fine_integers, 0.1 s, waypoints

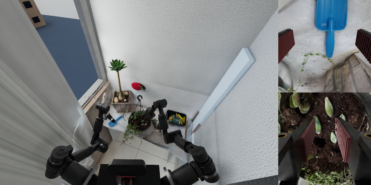R 507 -114 146, 16 18 -97, -83 -50 -24, 29. L 527 252 110, 19 -13 -97, 71 70 5, 84. Camera -128 -46 1254, 68 0 -73, 1 -100 1
50670,-11413,14620,-25315,14129,-800,2876,52699,25156,10989,11352,26787,-678,8350

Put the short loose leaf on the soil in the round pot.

49251,-18401,15271,-22047,20129,-12,2324,52694,25168,10973,11296,26764,-669,8560
